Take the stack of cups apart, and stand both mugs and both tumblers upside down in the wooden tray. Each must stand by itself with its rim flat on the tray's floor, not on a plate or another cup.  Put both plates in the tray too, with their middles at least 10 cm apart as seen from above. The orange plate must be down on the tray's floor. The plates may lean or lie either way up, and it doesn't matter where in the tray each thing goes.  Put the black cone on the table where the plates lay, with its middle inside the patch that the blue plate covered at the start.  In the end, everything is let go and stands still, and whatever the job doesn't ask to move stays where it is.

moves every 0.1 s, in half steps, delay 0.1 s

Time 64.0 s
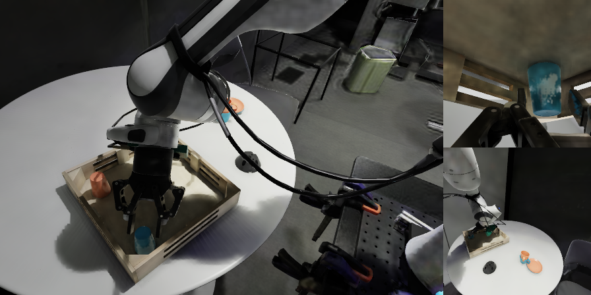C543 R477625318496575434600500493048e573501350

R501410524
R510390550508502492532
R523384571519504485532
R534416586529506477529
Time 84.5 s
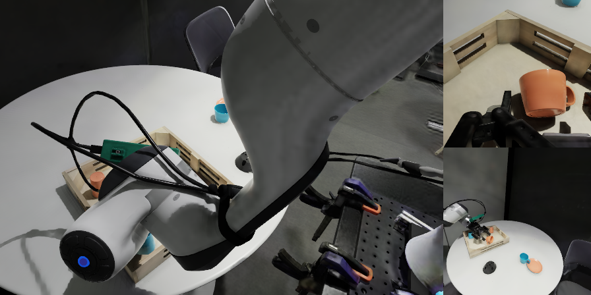C543 R482625357512553584599498487075e556502299

R504514506494492504500
R504510502496496504500
R502506498496498504500
R500504498494498504500
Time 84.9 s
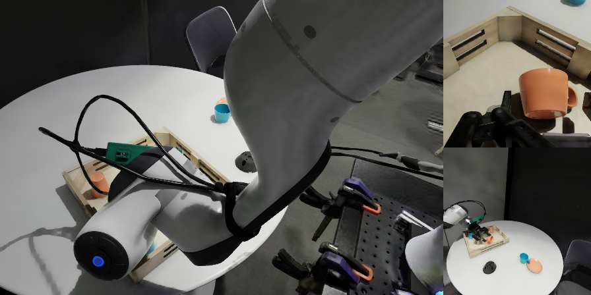C543 R483627358510554584599498490075e556502299

R500504498494498504500
R500504498494498504500
hold
hold
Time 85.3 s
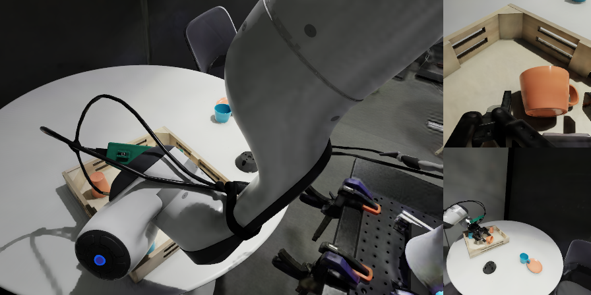C543 R483627358509555583600498490075e556501299

hold
hold
hold
hold
